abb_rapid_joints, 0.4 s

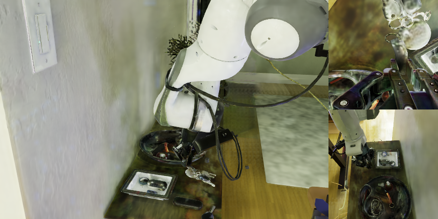R joints 1 55 -35 -109 72 160 -42, 495 -409 81, 17 -22 -96, 71 70 -3, 18. Camera 405 508 622, 17 -92 -36, -98 -18 0
MoveAbsJ [0.6,55.0,-35.0,-109.0,72.0,159.7,-41.6], vmax, fine, tool0;
g_MoveTo 18.1;

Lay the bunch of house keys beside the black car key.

MoveAbsJ [-3.1,56.0,-31.6,-108.5,76.7,161.4,-45.2], vmax, fine, tool0;
g_MoveTo 0.3;
